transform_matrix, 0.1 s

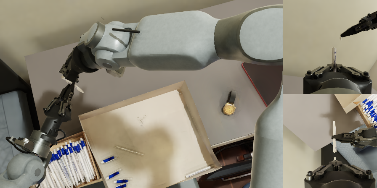R 536 90 292, 27 49 -83, -82 57 7, 3. L 519 79 213, 76 -65 -4, -55 -67 50, 9. Camera 152 -24 1248, 25 -8 -96, -32 -95 0
right matrix: -0.501 -0.821 0.273 0.536 -0.660 0.566 0.493 0.090 -0.560 0.067 -0.826 0.292; gripper: 0.003
left matrix: 0.350 -0.547 0.761 0.519 0.355 -0.674 -0.648 0.079 0.867 0.497 -0.041 0.213; gripper: 0.009

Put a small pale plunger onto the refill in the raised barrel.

right matrix: -0.513 -0.813 0.276 0.538 -0.648 0.578 0.496 0.094 -0.563 0.075 -0.823 0.287; gripper: 0.000
left matrix: 0.349 -0.547 0.761 0.519 0.356 -0.673 -0.648 0.079 0.867 0.497 -0.040 0.213; gripper: 0.000
